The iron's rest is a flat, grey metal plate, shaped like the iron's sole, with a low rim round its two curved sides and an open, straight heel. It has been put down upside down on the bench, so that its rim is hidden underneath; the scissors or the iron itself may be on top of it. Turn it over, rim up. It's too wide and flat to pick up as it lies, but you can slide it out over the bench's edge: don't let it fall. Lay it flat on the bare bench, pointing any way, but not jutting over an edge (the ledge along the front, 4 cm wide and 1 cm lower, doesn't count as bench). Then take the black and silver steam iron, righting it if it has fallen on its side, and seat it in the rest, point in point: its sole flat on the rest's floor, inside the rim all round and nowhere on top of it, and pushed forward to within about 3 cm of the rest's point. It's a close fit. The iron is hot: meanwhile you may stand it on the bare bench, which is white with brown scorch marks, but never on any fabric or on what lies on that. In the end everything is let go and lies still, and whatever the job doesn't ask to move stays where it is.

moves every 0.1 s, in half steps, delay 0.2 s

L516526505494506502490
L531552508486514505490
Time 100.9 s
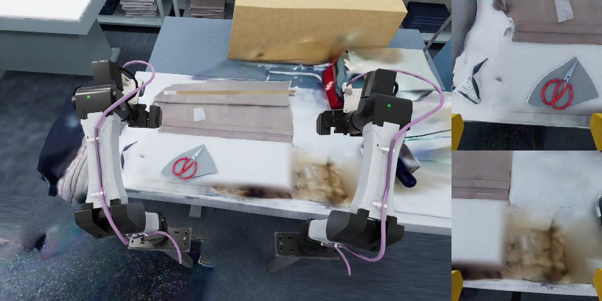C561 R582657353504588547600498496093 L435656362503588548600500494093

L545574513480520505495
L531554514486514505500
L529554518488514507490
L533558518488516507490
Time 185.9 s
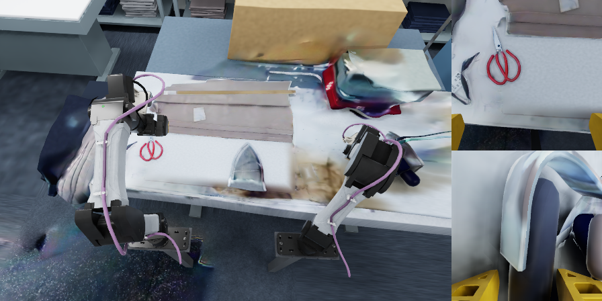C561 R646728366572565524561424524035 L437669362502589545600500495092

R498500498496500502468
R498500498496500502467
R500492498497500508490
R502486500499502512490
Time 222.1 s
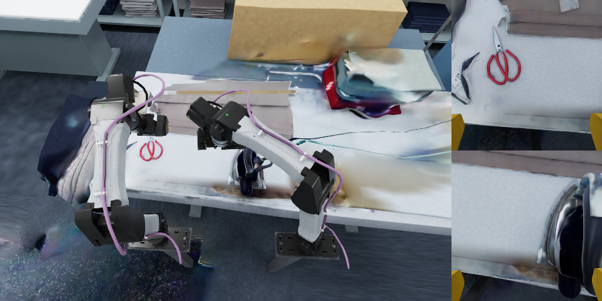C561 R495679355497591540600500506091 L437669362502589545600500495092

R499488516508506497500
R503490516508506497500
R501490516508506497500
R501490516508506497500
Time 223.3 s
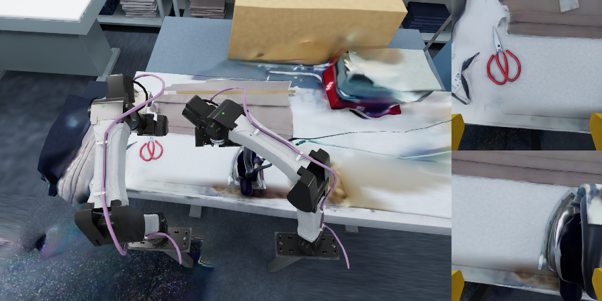C561 R494677357500590545600499503091 L437669362502589545600500495092

hold
hold
hold
hold
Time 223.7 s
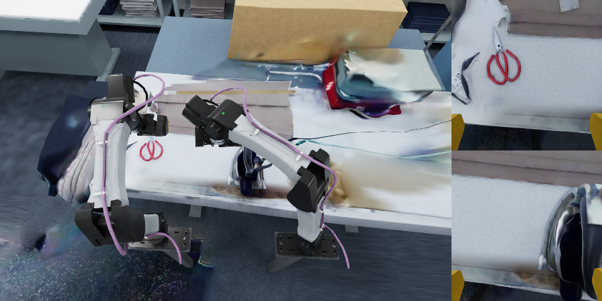C561 R494677357500590545600499503091 L437669362502589545600500495092

hold
hold
hold
hold
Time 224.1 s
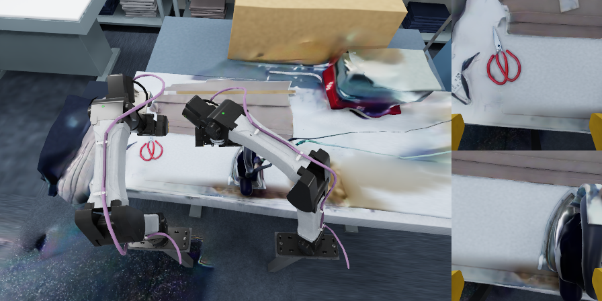C561 R494677357500590545600499503091 L437669362502589545600500495092

hold
hold
hold
hold
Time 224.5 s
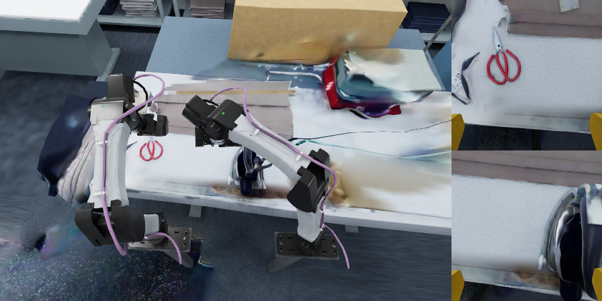C561 R494677357500590545600499503091 L437669362502589545600500495092

done
